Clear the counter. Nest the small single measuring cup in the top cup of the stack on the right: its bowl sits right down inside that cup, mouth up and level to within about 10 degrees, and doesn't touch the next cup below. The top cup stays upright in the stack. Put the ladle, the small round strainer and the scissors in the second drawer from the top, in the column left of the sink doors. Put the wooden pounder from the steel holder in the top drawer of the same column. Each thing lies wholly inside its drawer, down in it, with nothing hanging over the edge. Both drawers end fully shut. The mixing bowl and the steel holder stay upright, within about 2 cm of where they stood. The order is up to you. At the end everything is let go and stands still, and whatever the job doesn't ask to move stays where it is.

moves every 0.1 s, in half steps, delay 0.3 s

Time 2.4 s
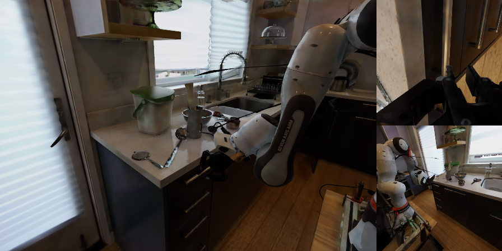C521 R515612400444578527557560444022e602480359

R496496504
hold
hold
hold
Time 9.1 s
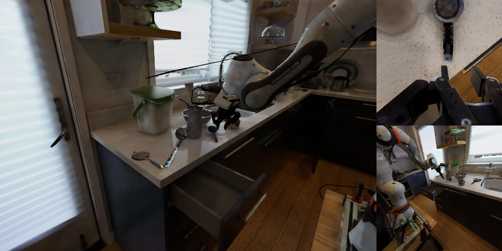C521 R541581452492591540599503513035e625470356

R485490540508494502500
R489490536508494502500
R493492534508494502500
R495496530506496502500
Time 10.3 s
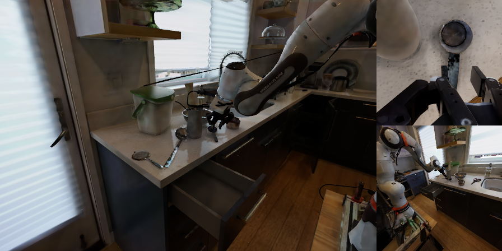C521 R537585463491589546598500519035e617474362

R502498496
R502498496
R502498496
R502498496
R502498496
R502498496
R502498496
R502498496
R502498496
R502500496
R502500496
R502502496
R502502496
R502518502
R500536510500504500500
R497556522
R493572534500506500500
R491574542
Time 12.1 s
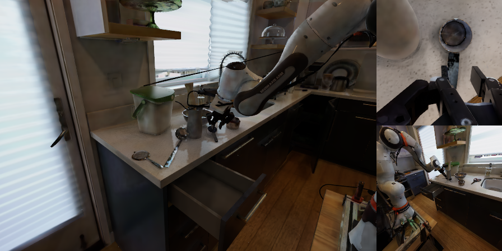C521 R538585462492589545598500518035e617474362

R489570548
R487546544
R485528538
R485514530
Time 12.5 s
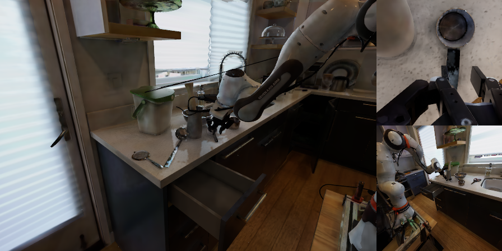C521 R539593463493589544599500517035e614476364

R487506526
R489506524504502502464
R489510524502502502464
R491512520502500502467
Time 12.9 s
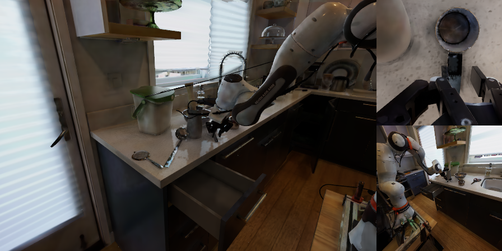C521 R538597465493589545599499516035e611478367

R494510516502500500477
R506486504498502500487
R516462498494504500500
R546422507480512501500
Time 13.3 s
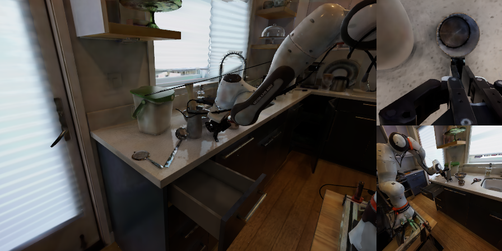C521 R537597467492589546599500516007e610479368

R574386512466520503500
R603364529456524503500
R617358543450528505500
R626384558452530505500
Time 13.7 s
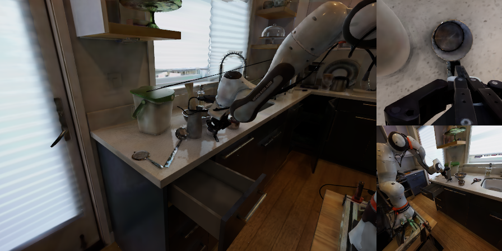C521 R540593469494590543599502511000e612478367

R624412572456530505500
R615450587462528505500
R607476597466526505500
R575504592474518505500
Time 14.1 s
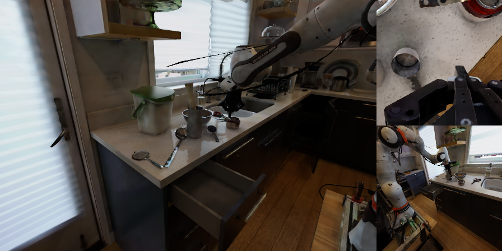C521 R559572478498597524600504492000e622474367

R548520583480508503500
R511524552486500502500
R489518524488496502500
R478508507490494504500
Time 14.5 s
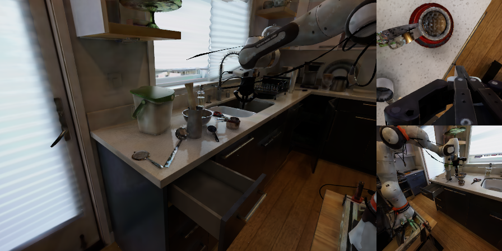C521 R579566492499599512597504475000e623477374

R478500497492492504500
R482496493492492506500
R484498490492492506500
R488500494494494504500
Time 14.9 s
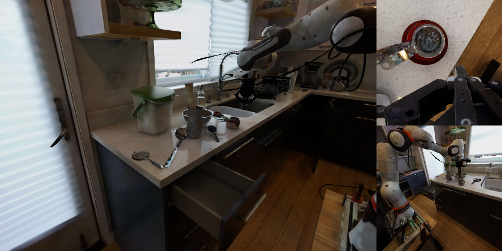C521 R581569498500600509596502473000e621481380

R494502498
R498504500
hold
hold
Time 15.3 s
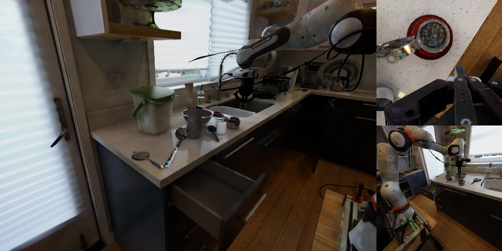C521 R579568497498600506597504475000e620481381

hold
hold
hold
hold
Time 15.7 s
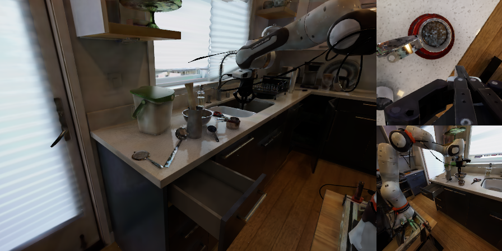C521 R579569497498600506597504476000e620482381

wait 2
R483498480504496500500
R467496463508492500500
R436494426514482502500
R415490394522474501500
R402492367530466499517
R398494349534464497517
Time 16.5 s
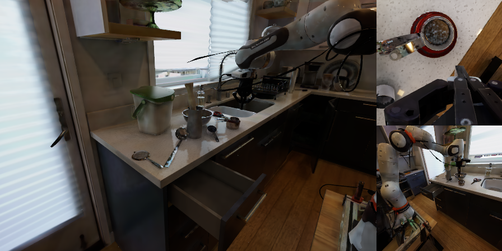C521 R576569496497600506597505478000e620481380

R398512345540460497540
R398532349546458497530
R406562373548458497522
R415586394548458497512
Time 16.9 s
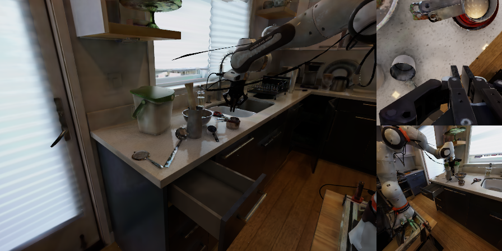C521 R559568481494598517600506496015e621475370

R440590432536468499500
R461584461526478501500
R479554483516488504500
R488528494510496504500
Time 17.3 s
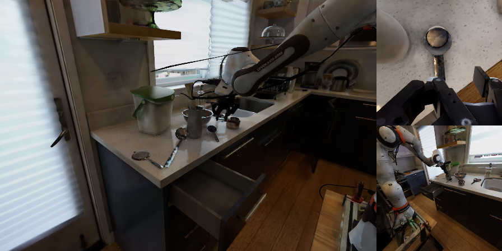C521 R542576465492592537598501519041e622472362

R490508494506498504500
R490500492506498506500
R490496492506498506500
R492498492504498504500
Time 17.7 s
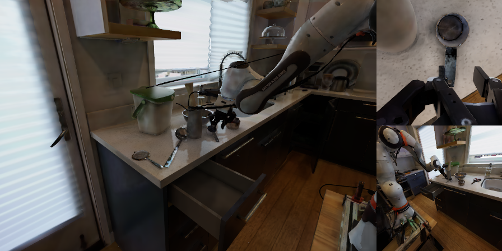C521 R540585462490590543597498525041e620473363

R496502488
R498502488
R500502490
R502500494
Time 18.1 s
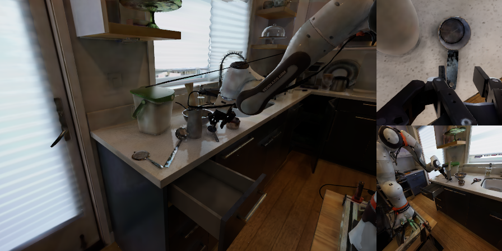C521 R539585463489589544597499526041e620473363

R504496498
R504496500
R504494500
R502496498
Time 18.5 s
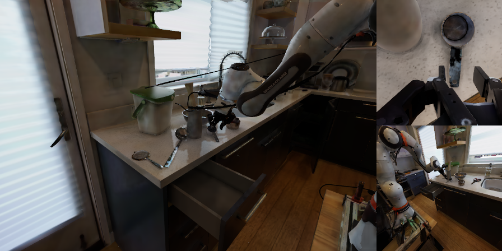C521 R538586462488589544597500526041e620473363

hold
hold
hold
hold
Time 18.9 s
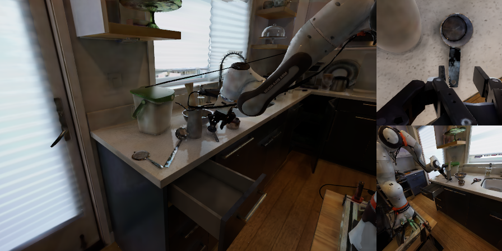C521 R539585462488589545597500526041e620473363

hold
R498516510
R497534520
R493554532
R487574544500502500500
R483576550
R481570553
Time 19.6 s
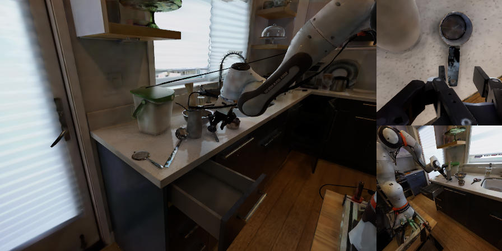C521 R539586462488589544597500526041e619473363

R481548545
R481530537
R483514531
R487506526
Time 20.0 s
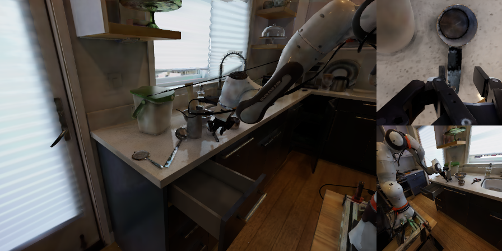C521 R539595465489589543597499526041e615476368

R489506524504500502460
R489510522502500502460
R491512520502500502461
R492512514500500502471
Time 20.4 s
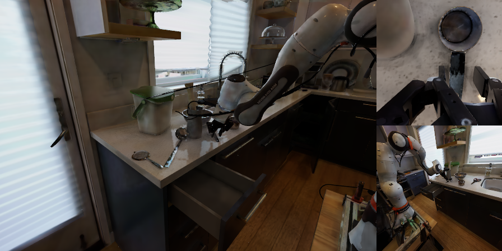C521 R538597466489589544597499526040e613478370

R494508508500500502481
R496506506500500500483
R502486496500500500483
R506466486500500500483
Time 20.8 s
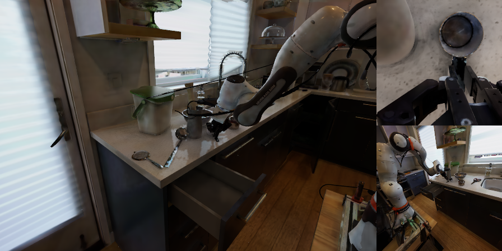C521 R538597468488589545597500526017e613479370

R513448480
R523432475
R527442475
R529460473
R525478473
R521490475496500496490
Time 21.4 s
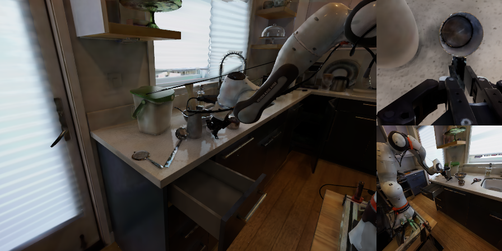C521 R537593469487588546597501525017e614478369

R519494477496498496490
R517492479496498496490
R515490482
R512490486
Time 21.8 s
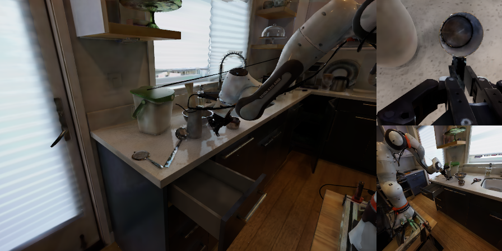C521 R538590468487588546597501525017e616476367

R506492492
R502498496
hold
R498504502
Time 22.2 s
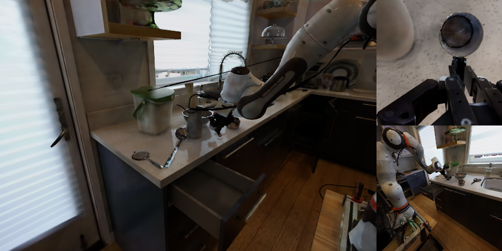C521 R540589466488588545597500526017e618475366

R496504504
R496504504
R496502504
R496502504
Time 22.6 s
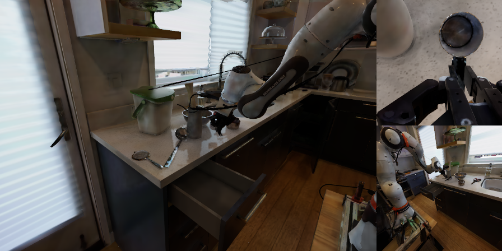C521 R541588465488589544597500526017e619474365

R496502504
R496502504
R496502504
R496502504
R496502504
R496502504
R496502504
R496500504
R496500504
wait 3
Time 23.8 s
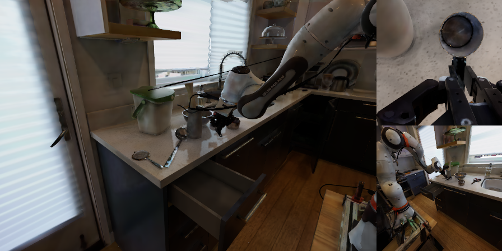C521 R540589465488589544597500526017e618474366

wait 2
R514484506498504500490
R528468513496506500490
R557440530484514500490
R583416540472524499490
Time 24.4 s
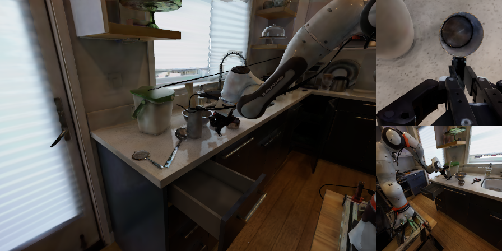C521 R540589466488589544597500526017e619475366

R601398549460534499490
R610392553454540499490
R612404561452546499490
R612420569450550497490
